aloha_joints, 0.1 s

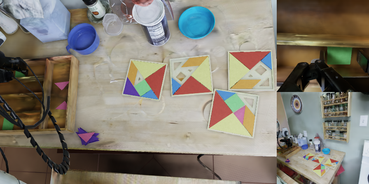R joints 51 37 -7 -100 5 138 36, 471 466 20, 1 -1 -100, -10 100 -1, 60. Camera 144 -205 856, 28 24 -93, 7 -97 -23
[0.896, 0.650, -0.126, -1.749, 0.081, 2.401, 0.624, 0.68]

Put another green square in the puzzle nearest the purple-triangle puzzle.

[0.885, 0.644, -0.118, -1.759, 0.089, 2.405, 0.615, 0.68]
